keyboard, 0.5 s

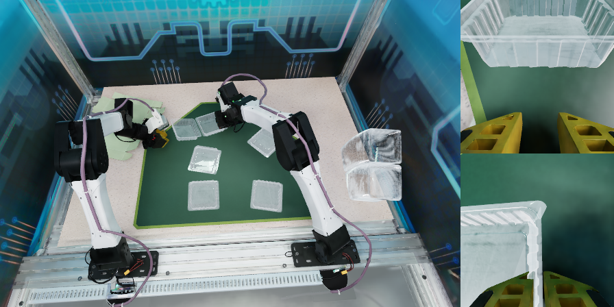R -32 804 662, -33 84 43, 91 16 39, 5. L -256 800 578, 65 71 27, 40 -1 -92, 27. Camera 824, 0 85 53, 100 0 0

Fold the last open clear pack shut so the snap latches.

R> d2 w1 x5 L> d1 w1
